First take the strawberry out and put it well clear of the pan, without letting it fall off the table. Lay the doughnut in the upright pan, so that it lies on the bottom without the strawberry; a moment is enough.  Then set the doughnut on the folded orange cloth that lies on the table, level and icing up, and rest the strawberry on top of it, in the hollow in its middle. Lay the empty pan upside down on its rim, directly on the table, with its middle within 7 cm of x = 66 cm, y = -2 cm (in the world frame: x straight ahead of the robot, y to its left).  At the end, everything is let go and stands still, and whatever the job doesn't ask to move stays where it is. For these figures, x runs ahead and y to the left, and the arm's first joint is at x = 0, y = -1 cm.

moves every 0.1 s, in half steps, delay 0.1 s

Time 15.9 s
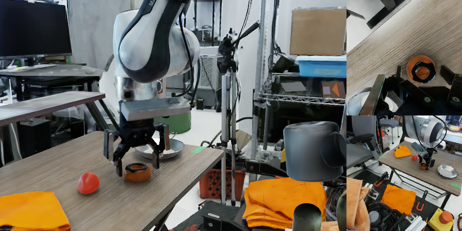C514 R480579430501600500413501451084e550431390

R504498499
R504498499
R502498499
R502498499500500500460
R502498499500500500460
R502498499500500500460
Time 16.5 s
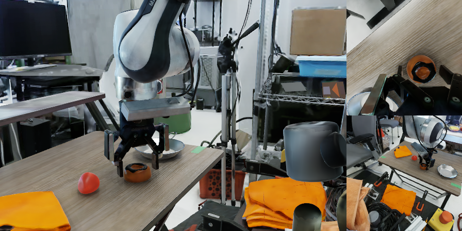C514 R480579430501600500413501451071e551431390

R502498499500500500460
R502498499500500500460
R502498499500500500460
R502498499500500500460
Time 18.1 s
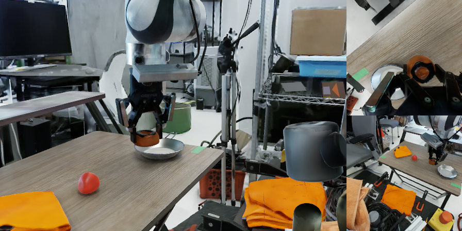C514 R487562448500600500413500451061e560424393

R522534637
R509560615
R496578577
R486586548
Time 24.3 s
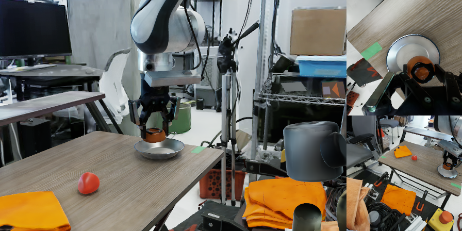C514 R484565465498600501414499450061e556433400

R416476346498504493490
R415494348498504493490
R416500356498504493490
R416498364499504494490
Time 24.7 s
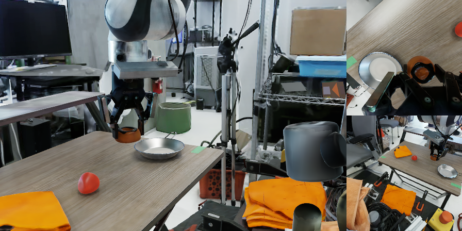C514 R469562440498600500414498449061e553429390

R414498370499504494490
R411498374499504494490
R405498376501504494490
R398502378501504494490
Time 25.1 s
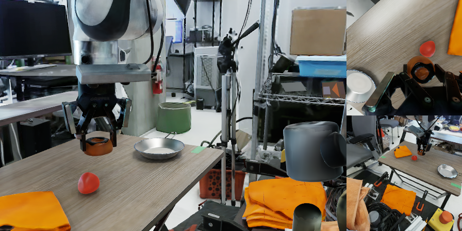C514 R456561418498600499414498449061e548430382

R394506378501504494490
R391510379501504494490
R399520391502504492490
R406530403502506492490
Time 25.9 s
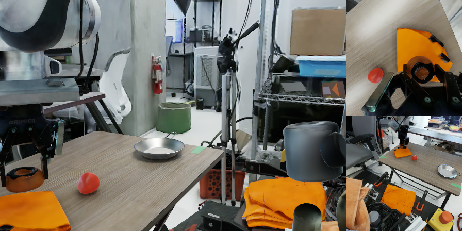C514 R435567386500600499414499449061e537441371

R479552509503504497490
R481540510
R481526510
R481516510
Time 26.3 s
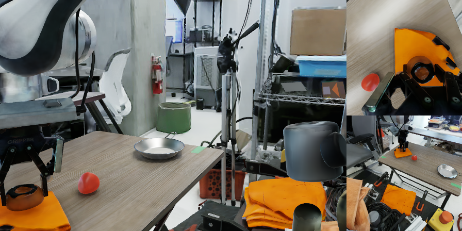C514 R435573386501600499414500449061e535445371

R481510510
R481508510
R486508509
R491508504
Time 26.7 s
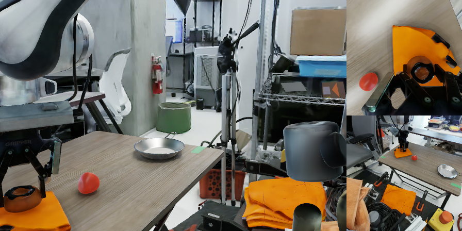C514 R433573387500600500413500450061e534447371

R498504501
hold
R503498497
R505496497
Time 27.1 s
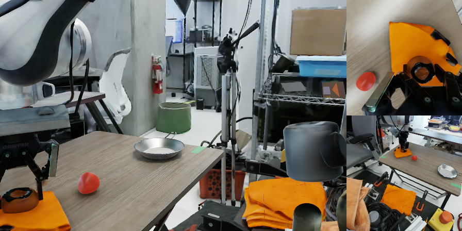C514 R432574388500600501413500451061e533449372

R505496497
R504496499
R504498499
R504498499
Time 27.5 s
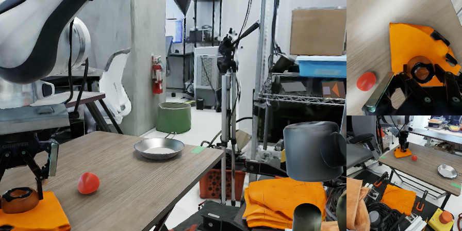C514 R432574387501600500413501451061e533449372

hold
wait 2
R502496499500500500517
R502496499500500500517
R504464501500500500517
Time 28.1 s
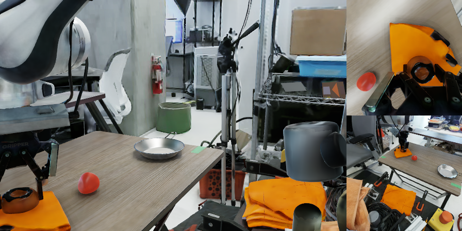C514 R432574387501600500413501451067e534448372

R506434501500500500510
R532412530
R559402555
R595432585
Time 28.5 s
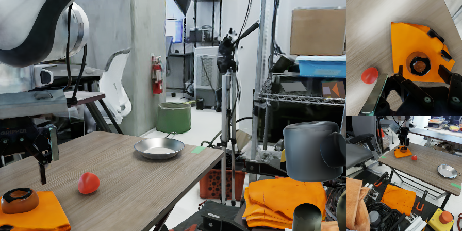C514 R433565390500600500412501452078e537443373

R619466603
R620492599
R608506588
R583508565
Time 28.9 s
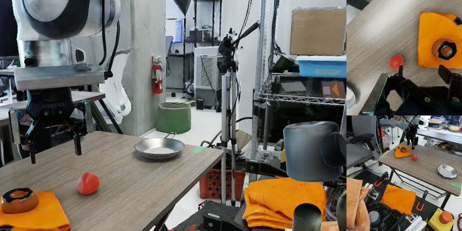C514 R448561407503600500412503452078e543434378

R565504547501496504500
R539498524501496506500
R520494509501496506500
R508492500501498506500
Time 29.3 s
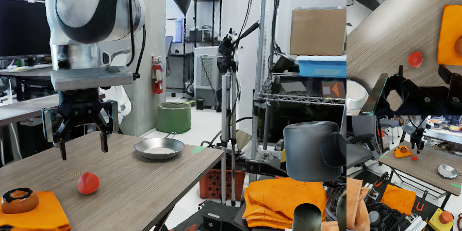C514 R456562413504600499412503452078e547431381

R502494499501498506500
R502496500501498506500
R500496500501498506500
hold
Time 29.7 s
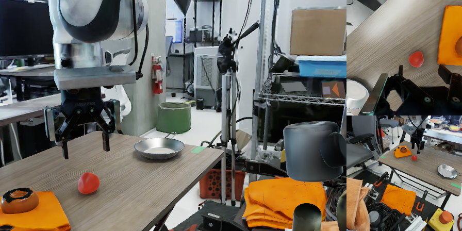C514 R456562413502600500413502451078e548430381

R502496500
hold
hold
hold
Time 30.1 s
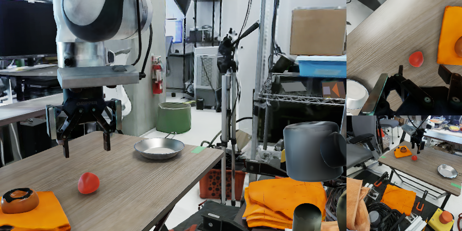C514 R457561413501600499413500451078e548429381

hold
hold
hold
hold
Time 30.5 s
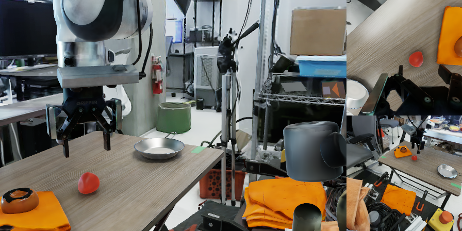C514 R456561413501600500413501451078e548429381

hold
R500524502500500500488
R500544502500500500488
R500560502500500500491
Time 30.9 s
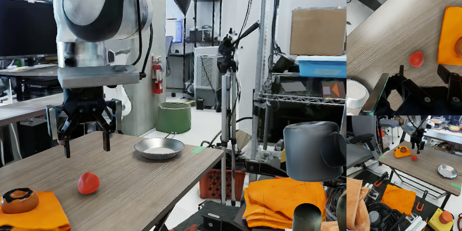C514 R457562413501600500413501451065e548430381

R498568501
R495564503
R493558502
R491548504
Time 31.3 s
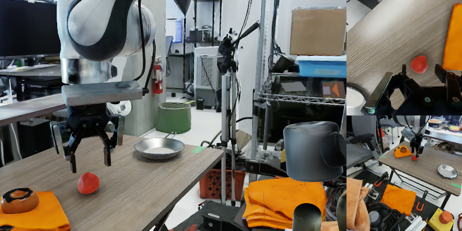C514 R458571412501600500413501451065e546433382

R489542503
R486536505
R485532504
R485526504
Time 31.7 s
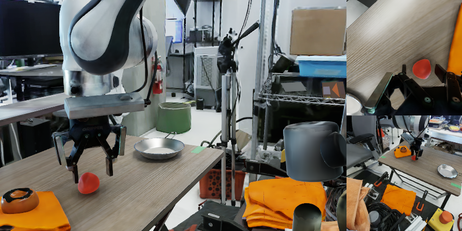C514 R459575412501600500413501451065e544435382

R485520504
R485516504
R482512506
R482512506
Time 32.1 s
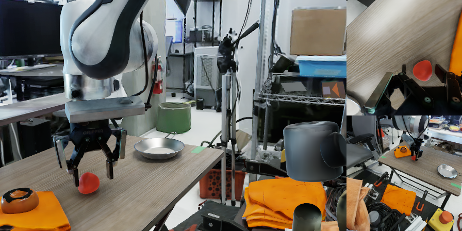C514 R459576412501600500413501451065e544436382

R485512504
R487512503
R491510502
R496506501
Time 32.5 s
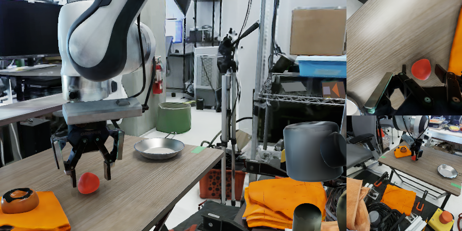C514 R457577413500600500413500451065e543437383

hold
hold
R502496499
R502496499
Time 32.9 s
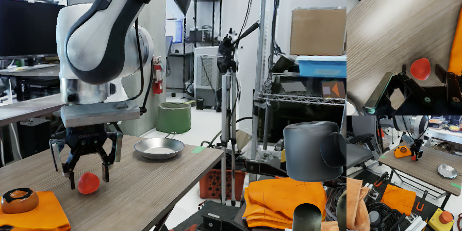C514 R456578413500600500413500451065e542438383

R504496499
R505496497
R505498497
R505498497
R505498497
R504496499
R504496499500500498460
R502496499500500498460
R502496499500500500460
R500496500500500500460
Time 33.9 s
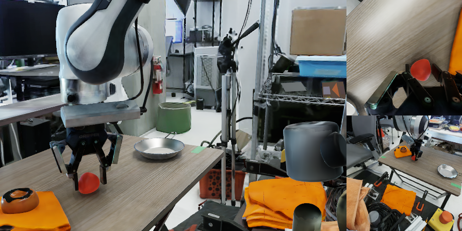C514 R457578413501600500413501451044e542438383

R500496500500500500460
R502498500500500500460
R502498500500500500460
R502498500500500500460
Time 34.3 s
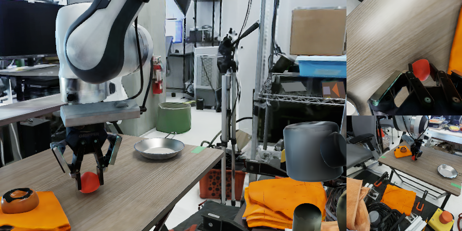C514 R457577413501600500413501451041e542438383

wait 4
R502462500
R502424500
R485382484
R471356466
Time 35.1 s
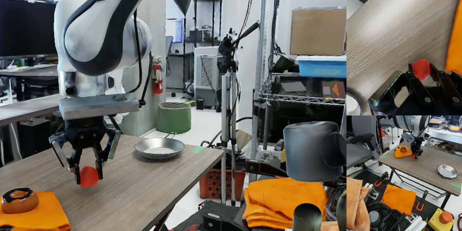C514 R456570413501600500413501450041e544434381

R439386430
R409428400
R390480387
R383518387
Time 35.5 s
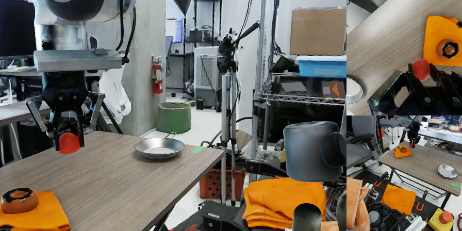C514 R446552400501600499414500449041e546430376

R399552418
R416574449
R441582482
R459580500
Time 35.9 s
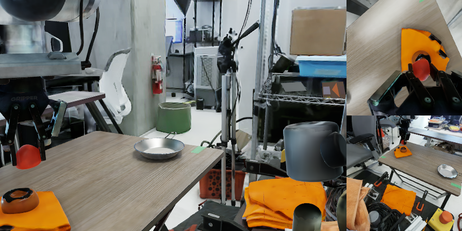C514 R436558387501600499414501449041e540436372

R469566507
R471554507
R473536508503504505490
R473526508503504505490
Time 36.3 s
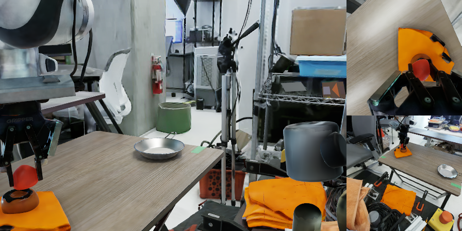C514 R436564388503600499414502449041e537441372

R473520508503504505490
R474518506503504505490
R476518506503504505490
R478520507503504505490
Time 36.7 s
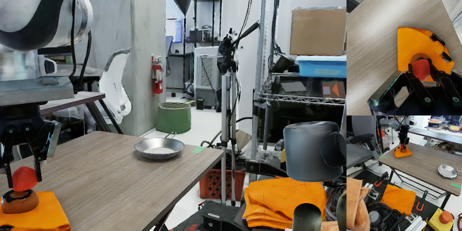C514 R435564388503600499414502450041e537442372

R480520505
R485516504
R489508502
R494500499
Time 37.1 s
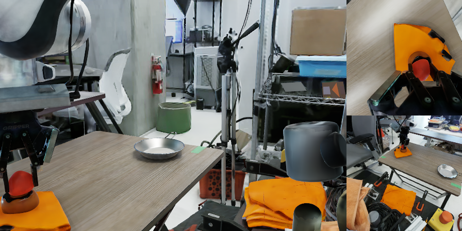C514 R432567389501600500413501451041e536444372

R499496498
R502494499
R504496501
R504496501
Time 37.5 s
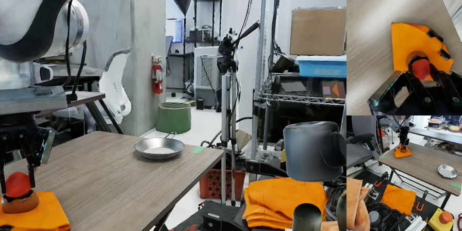C514 R432567389501600501413501451041e535445372

R504496501
R504496499
R504496499
R504496499
R504498499
R504496499498500500526
R504494499498500500526
R506458499498500500526
R506422501498500500519
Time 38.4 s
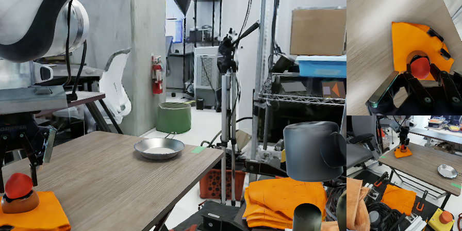C514 R431566389500600501413501451056e536443372

R535402533499500498510
R569394564
R607430600497502495500
R631468622495504495500
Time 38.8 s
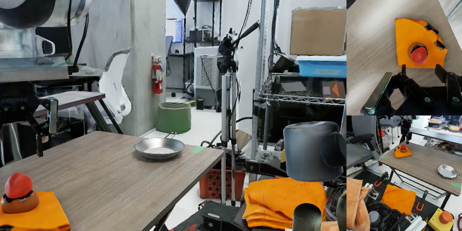C514 R434553397499600502412500453067e541437374

R644500629495506495500
R640516627494508499500
R634520619494508501500
R629516614495510503500
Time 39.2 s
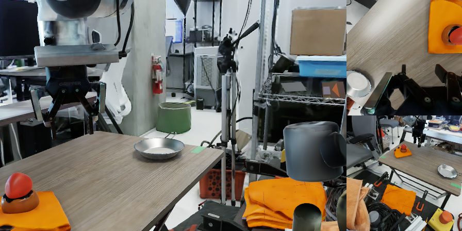C514 R454553420502600502409503458067e549429381

R623512612495510503500
R621508614495510503500
R618508615495508503500
R616508617497508503500
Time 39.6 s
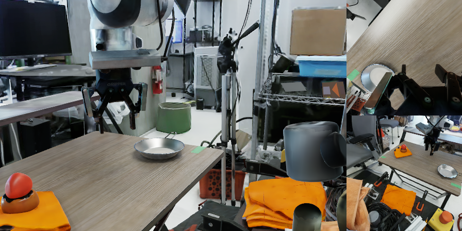C514 R473556441503600501407503464067e555425388

R613510618497508503500
R611510618497508505500
R601510609497508505500
R591510600497508505500
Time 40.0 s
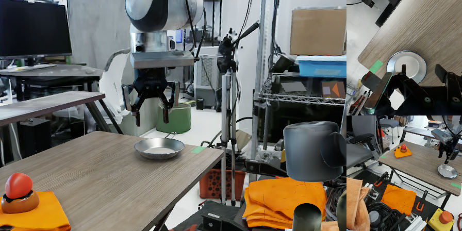C514 R491558461503600501405503470067e561424394

R569510579497504503500
R549510559
R521510532497496503500
R501510513497496505500
